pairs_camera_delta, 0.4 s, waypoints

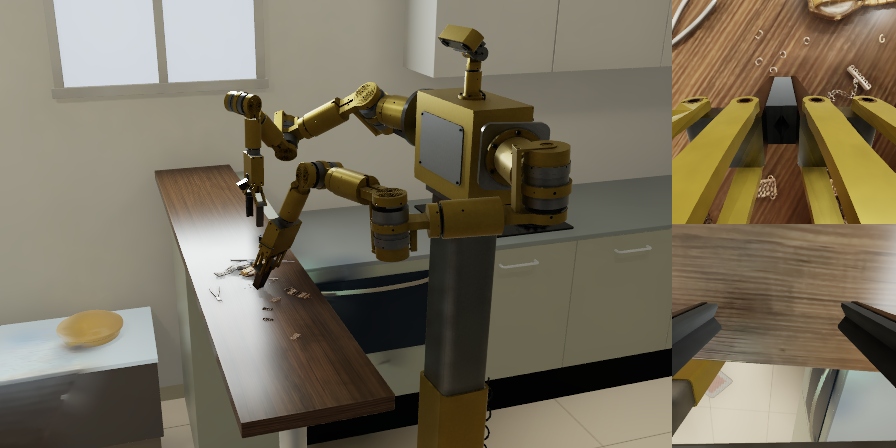R -257 -3 2313, -2 95 32, -39 -31 87, 91. L -204 155 1947, -36 72 59, 65 -27 71, 0. Camera 835, 0 -94 -34

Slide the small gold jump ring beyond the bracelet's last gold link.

L: position x=+2 y=+5 z=-1 rotation rx=+0.0 ry=-0.1 rz=-0.1
